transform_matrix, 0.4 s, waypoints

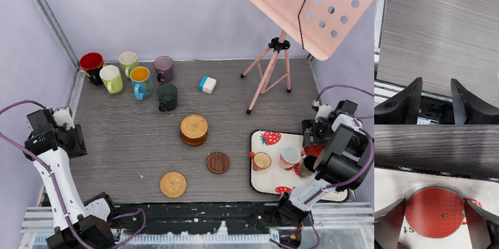R 269 -475 22, 34 -3 -94, 0 -100 3, 74. L 179 391 176, 48 13 -87, 27 -96 1, 38. Camera -172 10 951, 50 2 -86, -1 -100 -2
right matrix: 0.940 0.000 0.342 0.269 0.011 -0.999 -0.031 -0.475 0.342 0.033 -0.939 0.022; gripper: 0.074
left matrix: 0.835 0.272 0.479 0.179 0.239 -0.962 0.131 0.391 0.496 0.005 -0.868 0.176; gripper: 0.038

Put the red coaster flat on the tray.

right matrix: 0.932 0.000 0.363 0.269 0.002 -1.000 -0.006 -0.474 0.363 0.006 -0.932 0.017; gripper: 0.068
left matrix: 0.834 0.272 0.480 0.179 0.239 -0.962 0.131 0.391 0.497 0.005 -0.868 0.176
